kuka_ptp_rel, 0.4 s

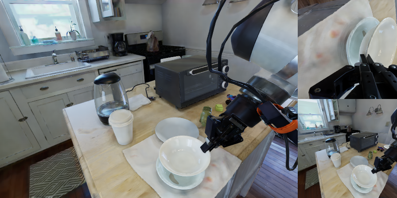R joints -2 2 20 -152 101 154 -46, 428 185 89, 31 57 -76, 40 65 64, 4. Camera 289 477 404, 71 -53 -46, -63 -78 -6

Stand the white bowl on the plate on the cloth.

PTP_REL {A1 0.03, A2 0.13, A3 0.00, A4 0.07, A5 -0.44, A6 0.12, A7 0.47}
GRIP(0.0)
